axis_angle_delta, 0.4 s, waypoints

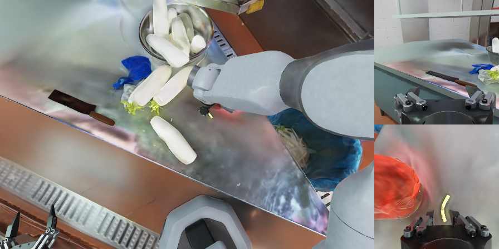R 508 -273 28, 9 -12 -99, -56 82 -15, 31. L 420 330 197, 93 -26 -27, -27 -96 1, 90. Camera 282 -60 770, 27 -14 -95, -47 -88 0

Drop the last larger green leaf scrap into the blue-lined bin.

right position: -0.2 -0.2 -1.7; rotation: -0.30 0.61 -0.74 0.2; gripper: 3.2
